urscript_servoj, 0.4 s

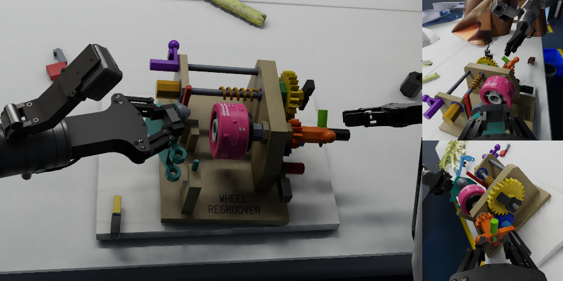R joints 82 61 -115 -77 98 17 56, 450 -173 147, 16 92 -37, 64 -38 -67, 26. L joints -83 64 120 -99 -74 -26 -30, 426 87 170, 32 -93 -17, -94 -33 0, 22. Camera 2 203 750, 55 -23 -81, -12 -97 19
servoj([1.4277, 1.0600, -2.0156, -1.3374, 1.7091, 0.2967, 0.9801]) # right
rq_move(162) # right
servoj([-1.4461, 1.1208, 2.0991, -1.7305, -1.2950, -0.4614, -0.5157]) # left
rq_move(178) # left

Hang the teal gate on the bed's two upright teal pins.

rq_move(157) # right
servoj([-1.4431, 1.0955, 2.0983, -1.7467, -1.2872, -0.4547, -0.4764]) # left
rq_move(255) # left
